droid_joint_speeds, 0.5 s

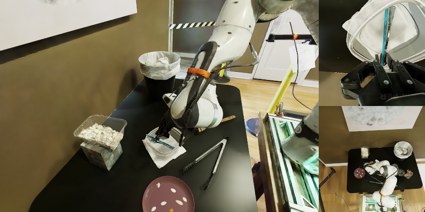R joints -24 45 43 -134 45 211 -64, 575 113 89, 50 14 -86, -30 95 -2, 26. Camera 364 560 628, 33 -73 -60, -92 -39 -3

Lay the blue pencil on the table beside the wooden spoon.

[0.01, 0.00, -0.01, -0.01, -0.02, 0.00, 0.03, 0.70]
